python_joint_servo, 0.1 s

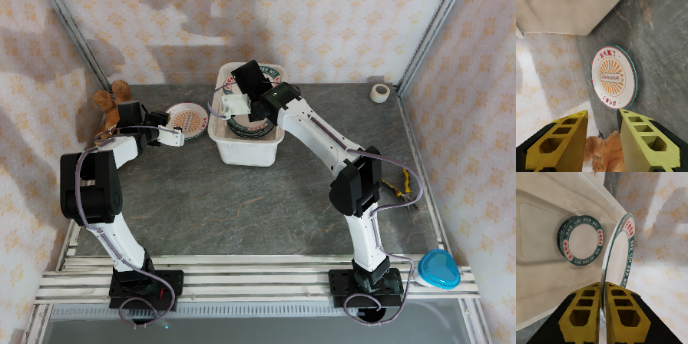R joints 39 120 121 -49 23 -72, 464 0 257, 72 10 -68, 66 17 73, 5. L joints 8 105 61 4 21 105, 489 291 115, 75 -28 -60, -58 17 -80, 37. Camera -170 -5 946, 50 0 -87, -1 -100 0
right.servo_j([0.689, 2.094, 2.119, -0.847, 0.402, -1.263])
right.gripper.move(0.005)
left.servo_j([0.145, 1.827, 1.073, 0.069, 0.360, 1.834])
left.gripper.move(0.037)

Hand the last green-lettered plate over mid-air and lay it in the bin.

right.servo_j([0.690, 2.084, 2.101, -0.807, 0.386, -1.233])
right.gripper.move(0.000)
left.servo_j([0.137, 1.877, 1.047, 0.040, 0.293, 1.858])
left.gripper.move(0.036)
